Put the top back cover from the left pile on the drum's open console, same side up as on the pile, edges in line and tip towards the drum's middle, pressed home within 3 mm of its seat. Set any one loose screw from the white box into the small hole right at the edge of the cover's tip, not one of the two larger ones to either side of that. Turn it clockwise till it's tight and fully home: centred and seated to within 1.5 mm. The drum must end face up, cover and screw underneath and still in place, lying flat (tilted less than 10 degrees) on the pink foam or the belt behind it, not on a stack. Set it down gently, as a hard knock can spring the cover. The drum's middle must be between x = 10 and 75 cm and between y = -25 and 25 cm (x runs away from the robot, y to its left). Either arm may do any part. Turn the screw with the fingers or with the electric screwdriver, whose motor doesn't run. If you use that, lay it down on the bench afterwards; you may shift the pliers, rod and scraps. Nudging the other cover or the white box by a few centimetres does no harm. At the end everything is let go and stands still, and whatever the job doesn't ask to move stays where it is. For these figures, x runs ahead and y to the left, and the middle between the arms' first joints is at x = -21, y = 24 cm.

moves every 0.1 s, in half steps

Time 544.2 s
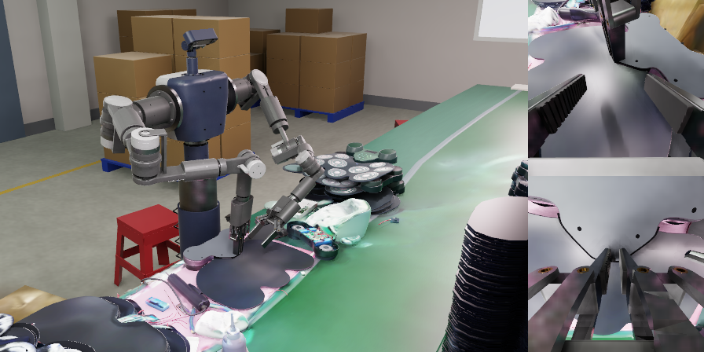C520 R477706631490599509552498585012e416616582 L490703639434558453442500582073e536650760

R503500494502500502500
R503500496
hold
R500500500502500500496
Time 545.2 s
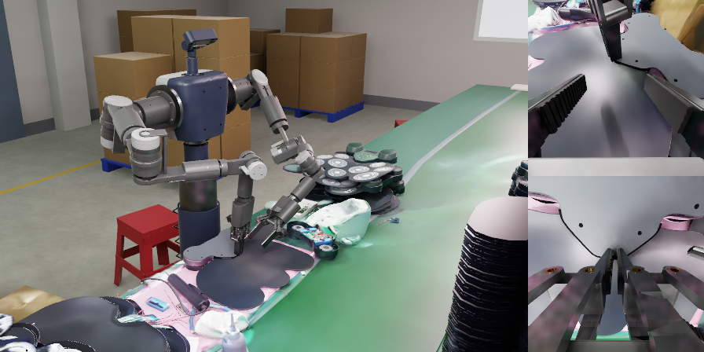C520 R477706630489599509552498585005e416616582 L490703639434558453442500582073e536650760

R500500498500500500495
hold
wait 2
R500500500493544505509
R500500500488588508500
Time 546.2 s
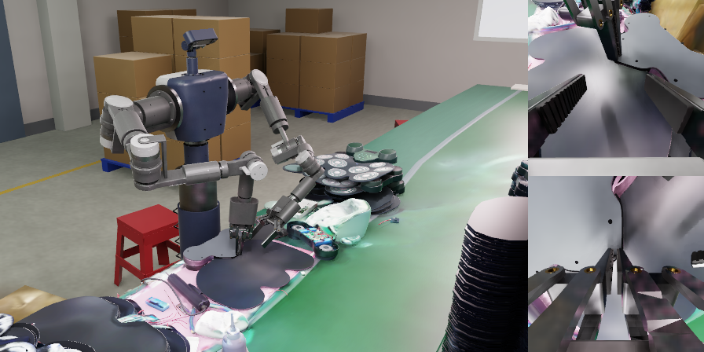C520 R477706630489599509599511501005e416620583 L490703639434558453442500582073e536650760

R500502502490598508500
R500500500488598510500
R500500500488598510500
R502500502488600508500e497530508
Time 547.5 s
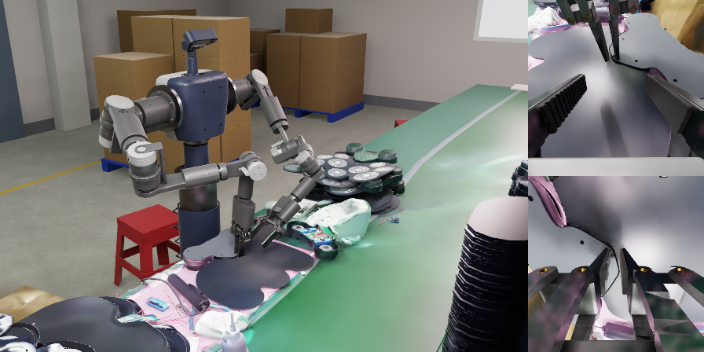C520 R477706629490599509560513421012e415625584 L490703639434558453442500582073e536650760

hold
hold
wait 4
R500502500500500502495
R500502500500500502495
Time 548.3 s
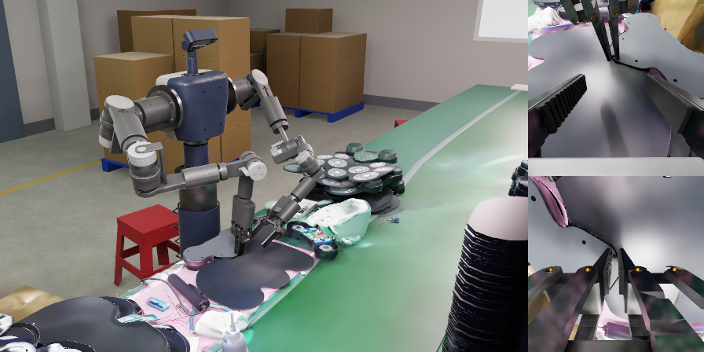C520 R477706629489599509560514421008e415625584 L490703639434558453442500582073e536650760

R500500500500500500495
hold
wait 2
R500500500495548503509
R500500500488596508500
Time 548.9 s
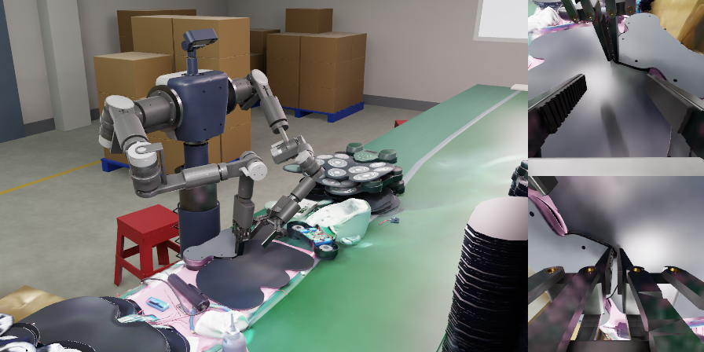C520 R477706630489599509537513408005e415626584 L490703639434558453442500582073e536650760

R500502502488608510500
R500502502488606510500
R500500500488606510500e498536512
R498502502488606510500e496540513
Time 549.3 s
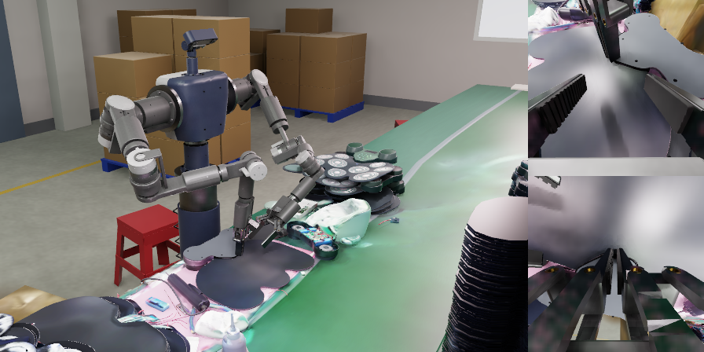C520 R477706629489599509456503410005e415630586 L490703639434558453442500582073e536650760

R497504506488606508500
R500502502488606508500
R500500500500500500500
R500500500500500500500
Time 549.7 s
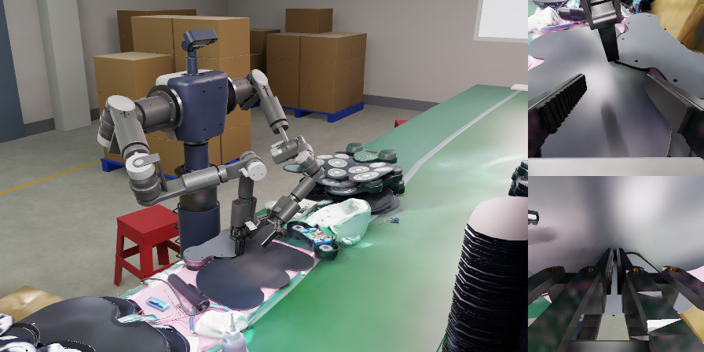C520 R477706630489599509428498430005e415633587 L490703639434558453442500582073e536650760

R501498496498520502500
R500498500500506500500
R500500500
hold
R500500500500500500514
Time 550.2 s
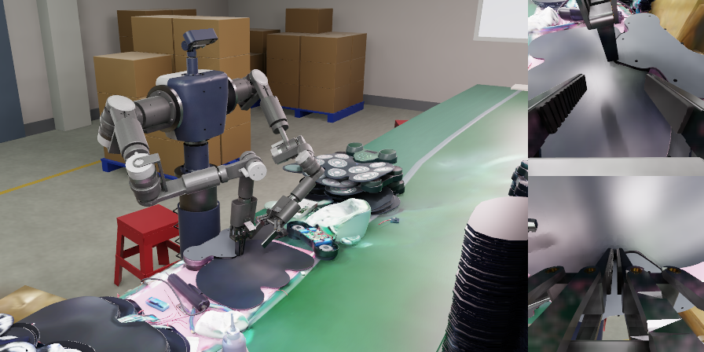C520 R477706630489599509424498435006e415633587 L490703639434558453442500582073e536650760

R500500500500500500506
hold
hold
hold
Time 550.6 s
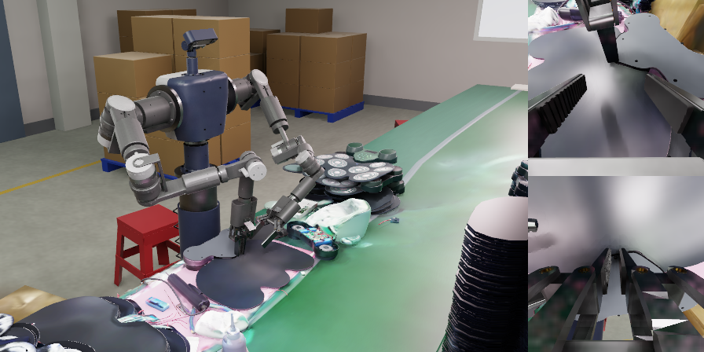C520 R477706630489599509424498435011e415633587 L490703639434558453442500582073e536650760

hold
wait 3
R500500500500500500495
R500500500500500500495
R500500500500500500495
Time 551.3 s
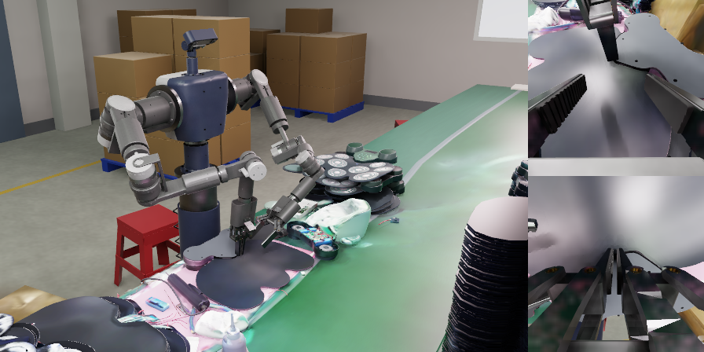C520 R477706629489599509424498435004e415633587 L490703639434558453442500582073e536650760

hold
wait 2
R500500500495548505509
R500500500488596508500
R500502502488606510500
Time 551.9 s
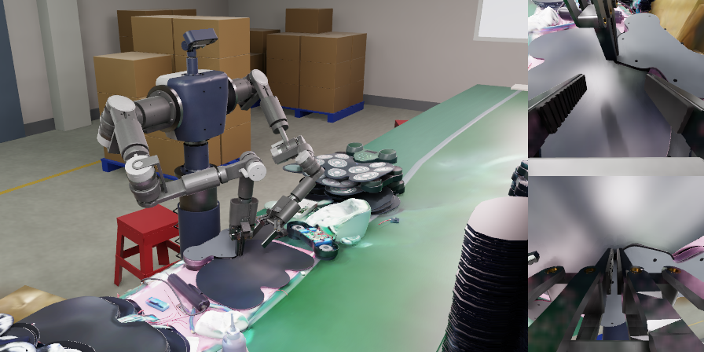C520 R477706629489599509403491476005e415635587 L490703639434558453442500582073e536650760

R500502502488606510500
R500502502488606508500e499540518
R500500502488606508500e498544522
R501502504495558505500
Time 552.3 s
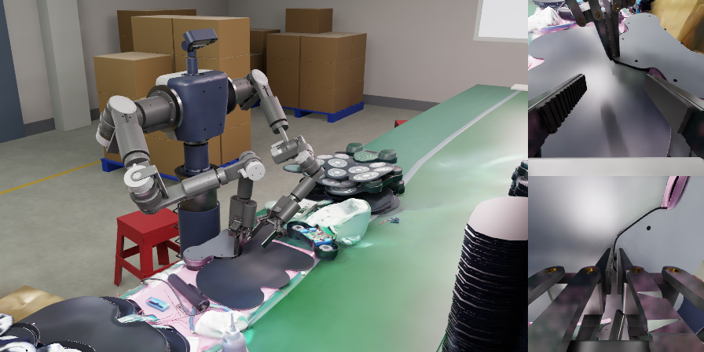C520 R476706629488599508414486549005e415641590 L490703639434558453442500582073e536650760

R501502504500510500500
hold
hold
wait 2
R500500500500500500514 L504488503
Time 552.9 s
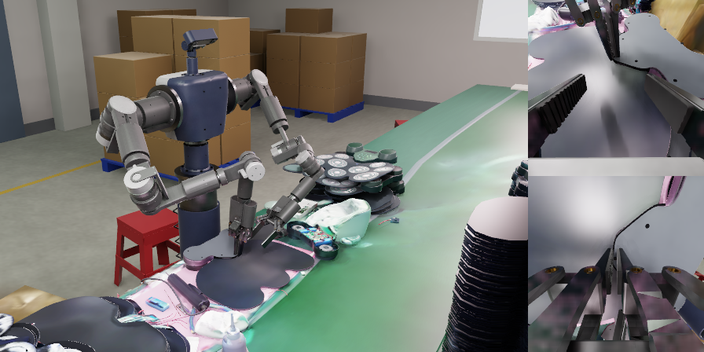C520 R477706629488599509415486551006e415641591 L490703639434558453442500582073e537650761

R500500500500500500508 L507474505
R502500500500500500505 L519452518
L530434528
R500494500 L549438545501502496500
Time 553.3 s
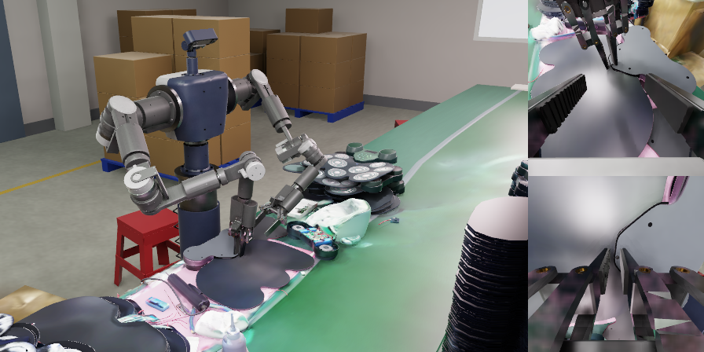C520 R477706629489599509415486551014e415641591 L493692644433558454443500582073e542648764

R500490500 L561448559501506494500
R505486495504472499509 L569458567503506494500
R506486491507442495509 L573464570503506494500
R508492487508420491510 L573468572503506494500
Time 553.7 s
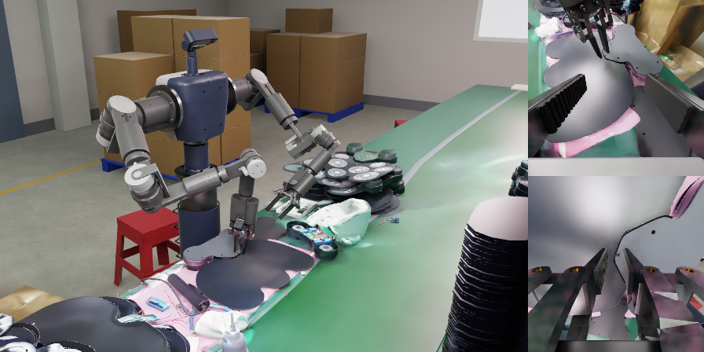C520 R478704629489599509403488521021e416639590 L506684658433561459447500585073e552644773

R507500485510404492505 L572468574503506494500
R507502483510400492506 L572466574501506494500
R507502481510400492500 L573466572501506494500
R507504483510406492506e500496498 L573468572503506492500
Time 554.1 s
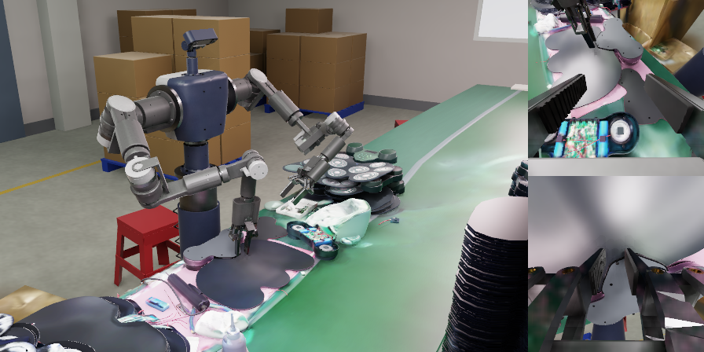C520 R479705626489599509416496446026e416635588 L520677674433565464452500588073e561640782

R507506485510410492500e500502500 L571466571503506492500
R503516494505446495500 L571464571501506494500
R498524498500484498500 L570466573503506494500
R496518501 L570468573503506494500
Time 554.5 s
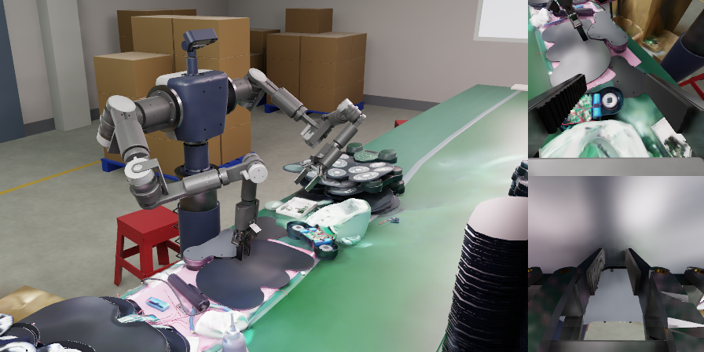C520 R480707625490599509438501422029e415636588 L533670689434568469457500590073e567633790

R496512501 L571466571503506494500
R500506500 L562470562503506494500e514482523
L552474550501504494500e509488516
L531480530
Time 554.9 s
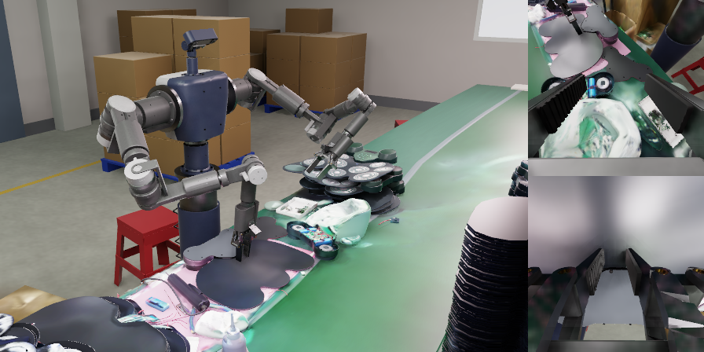C520 R480708625490599509438501422030e415636588 L544664701435571473461500592073e571629795

L521488520
L510496510
L504500503
hold
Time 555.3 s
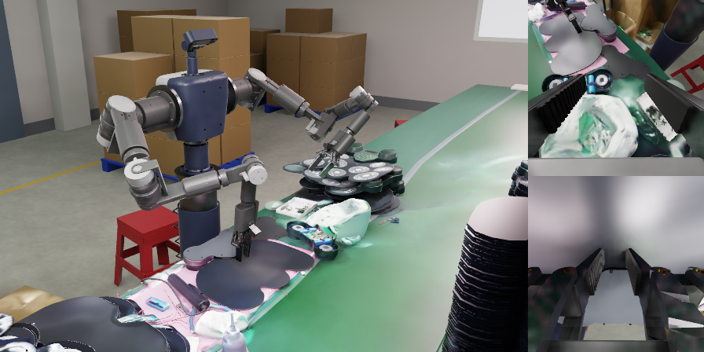C520 R480708625490599509438501422030e415636588 L546663703435571472461500592073e572628797

hold
R493500505
R486500512
R481502515
R479502517
R478502519
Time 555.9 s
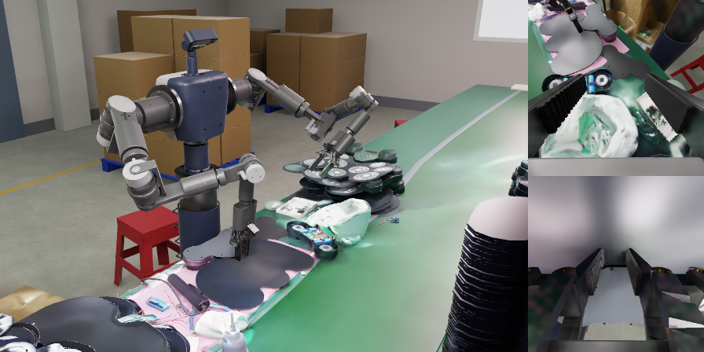C520 R479708627492599508438501422030e413637588 L546663703435571472461500592073e572628797

R500500500500500500500
R500500500500500500500
R493502503
R501502496
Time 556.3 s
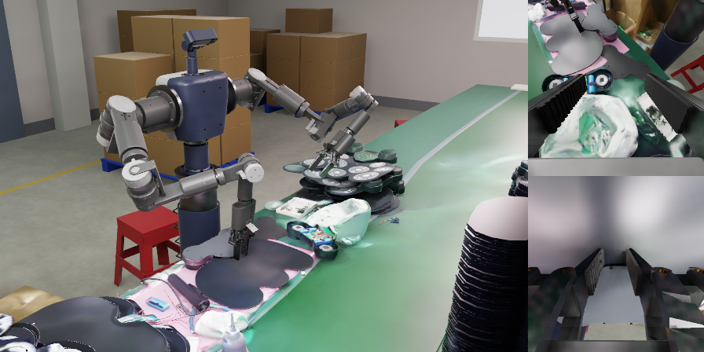C520 R478708627492599508438501422031e413637588 L546663703435571472461500592073e572628797

R501508492
R505502493
hold
R491500505
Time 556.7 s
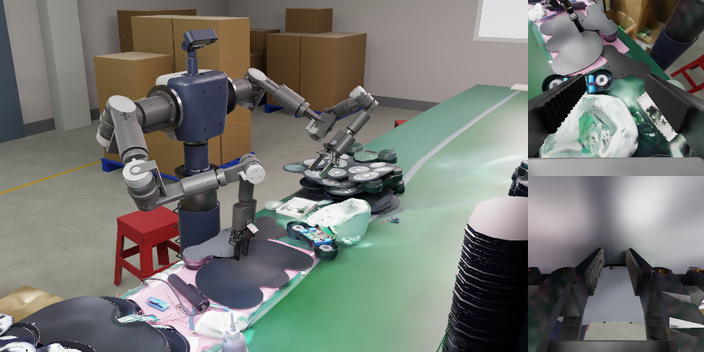C520 R478708627491599509437501422031e414637588 L546663703435571472461500592073e572628797

R484502511
R481502513
R481502515
R500500500500500500500
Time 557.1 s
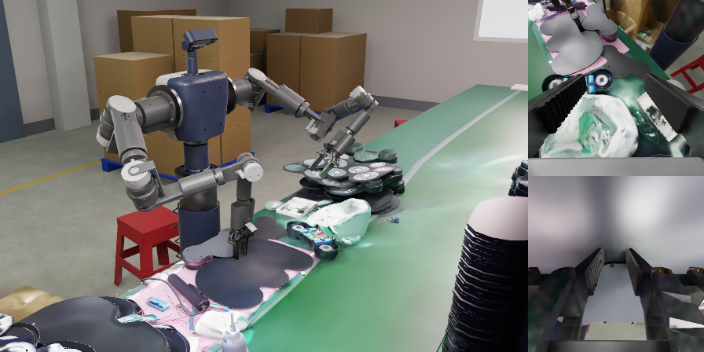C520 R477708628492599508437502422031e413637587 L546663703435571472461500592073e572628797

R500500500500500500500
R491502506
R493502505
hold
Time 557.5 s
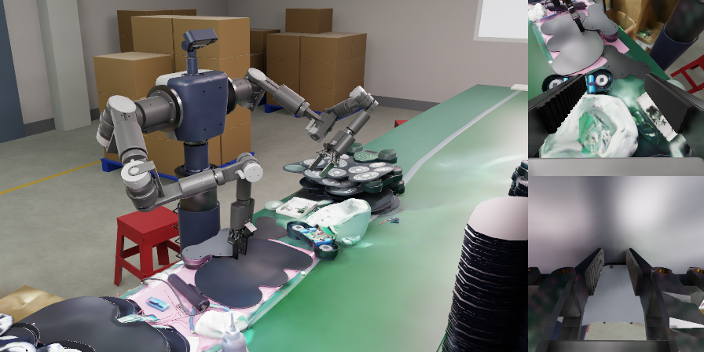C520 R477708628492599508437502422031e413638587 L546663703435571472461500592073e572628797

hold
R498504500500500502500
R498508500499498504500
R496506501
R493502505
R491502506
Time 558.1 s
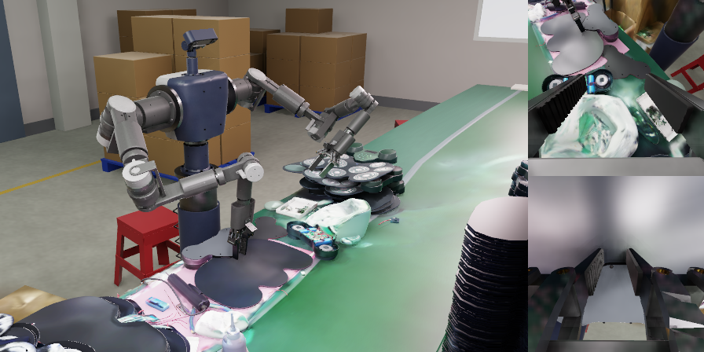C520 R477708628491599508438501422031e413638588 L546663703435571472461500592073e572628797

R488502508
R484504511
R481504513
R500500500500500500500
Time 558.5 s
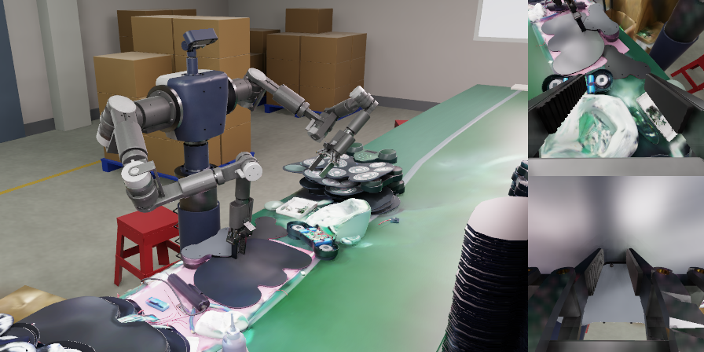C520 R476708630492599508438501422031e412638588 L546663703435571472461500592073e572628797

R500500500500500500500
R499502496
R503502496
hold
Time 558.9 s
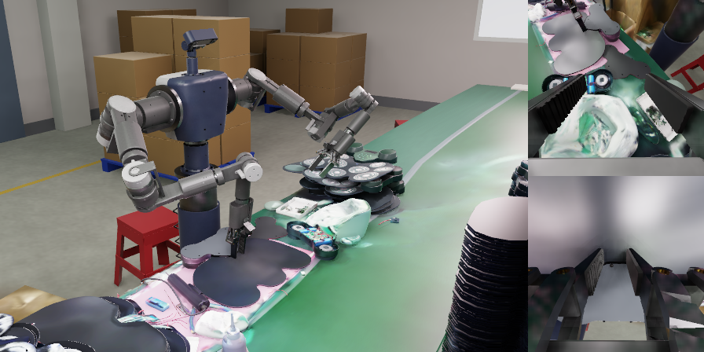C520 R476708630491599509438501422031e413638588 L546663703435571472461500592073e572628797

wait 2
R498500500
R496500501
R495498503
R493500505
R488500508
R486500510
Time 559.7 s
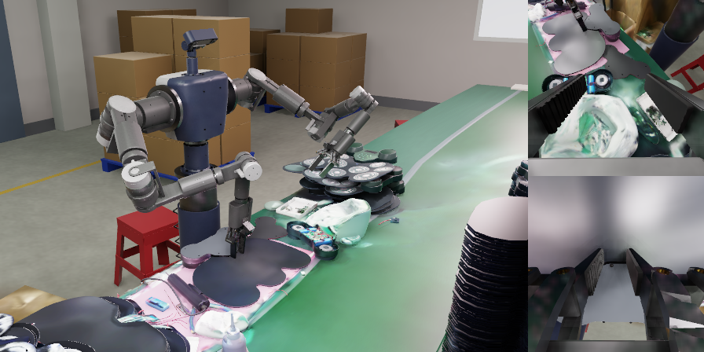C520 R475708630491599508438501422031e412638588 L546663703435571472461500592073e572628797

R484502511
R484502511
R488500510
R488500508
